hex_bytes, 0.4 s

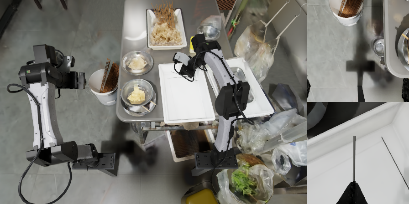R 148 786 586, -45 88 13, 37 6 93, 1. L -339 645 435, 2 88 47, 100 -2 0, 94. Camera 952, 0 88 47, 100 0 0

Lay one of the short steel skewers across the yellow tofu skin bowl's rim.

96B62F8647BE815898FFF800800800800800800000
